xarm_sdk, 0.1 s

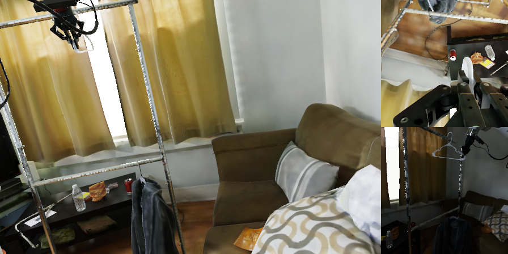R 572 127 1019, 33 19 -93, -55 83 -2, 7. Camera -185 -700 826, 87 44 -22, 40 -90 -19
arm.set_servo_cartesian([571.7, 127.4, 1019.4, -178.6, 22.1, -146.0])
arm.set_gripper_position(66)

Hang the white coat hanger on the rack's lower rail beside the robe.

arm.set_servo_cartesian([575.9, 128.7, 1022.0, -180.0, 22.6, -146.2])
arm.set_gripper_position(4)
